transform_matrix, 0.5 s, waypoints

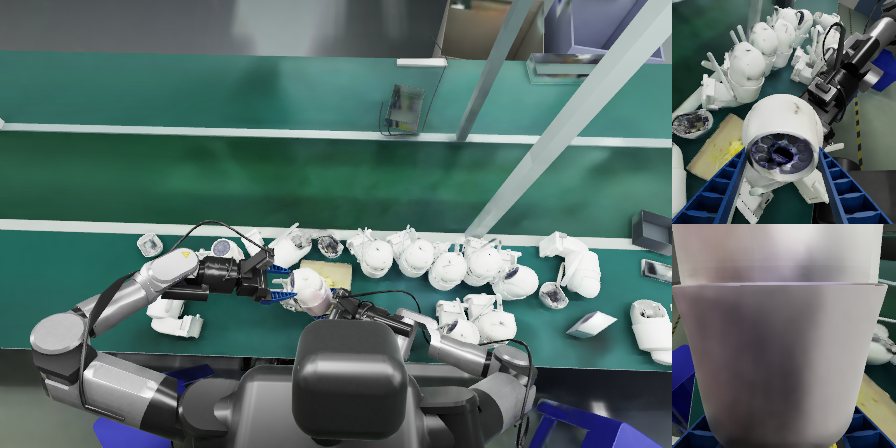R 303 64 136, 35 88 -31, 92 -39 -7, 62. L 314 121 276, 10 -86 -50, -92 -27 29, 64. Camera 40 -16 1243, 42 2 -91, 4 -100 0
right matrix: 0.183 0.920 0.346 0.303 0.266 -0.385 0.884 0.064 0.947 -0.069 -0.315 0.136; gripper: 0.062
left matrix: 0.381 -0.919 0.102 0.314 -0.427 -0.273 -0.862 0.121 0.820 0.285 -0.497 0.276; gripper: 0.064

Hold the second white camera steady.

right matrix: 0.185 0.918 0.352 0.303 0.267 -0.391 0.880 0.064 0.946 -0.069 -0.318 0.138; gripper: 0.021
left matrix: 0.364 -0.931 -0.022 0.322 -0.730 -0.271 -0.627 0.109 0.578 0.245 -0.779 0.292; gripper: 0.023
